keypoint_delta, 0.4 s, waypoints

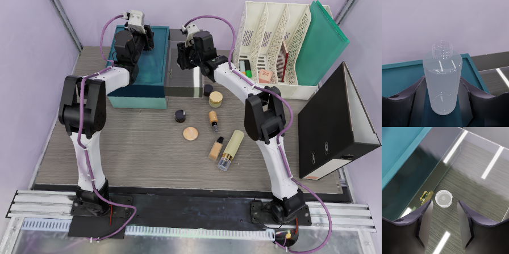R -23 701 704, -51 43 74, 84 9 53, 38. L -166 620 768, 22 -5 97, 98 1 -22, 40. Camera 834, 1 88 48, 100 -1 0

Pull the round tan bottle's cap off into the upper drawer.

R513438467514521501527524495 L504508504456493509533494491
